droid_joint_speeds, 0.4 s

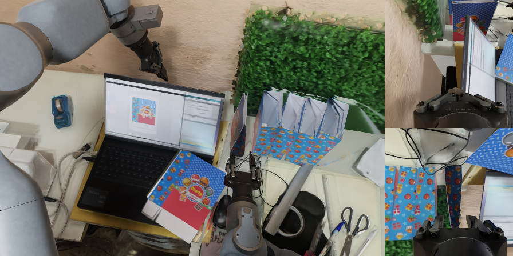R joints -43 64 -35 118 -135 16 -70, 479 -18 143, 94 5 -35, -6 100 1, 43. L joints -58 -65 124 -56 -74 -1 64, 636 228 222, 7 -34 -94, -100 -5 -5, 0. Camera 98 55 930, 48 9 -87, 18 -98 0

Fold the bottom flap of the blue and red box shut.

[0.00, 0.00, 0.00, 0.00, 0.00, 0.00, 0.00, 0.57, -0.13, -0.01, -0.07, 0.14, 0.03, 0.07, 0.27, 1.00]
